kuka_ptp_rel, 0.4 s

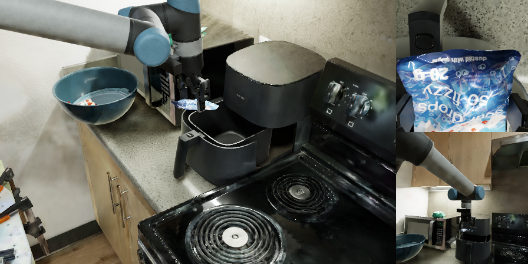R joints -199 -73 91 -112 -88 155, 630 -70 229, 9 1 -100, -9 100 1, 70. Camera 123 -902 787, 44 70 -56, 85 -53 0

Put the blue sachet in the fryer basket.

PTP_REL {A1 0.02, A2 6.81, A3 -3.45, A4 -2.13, A5 -0.92, A6 0.49}
GRIP(31.5)
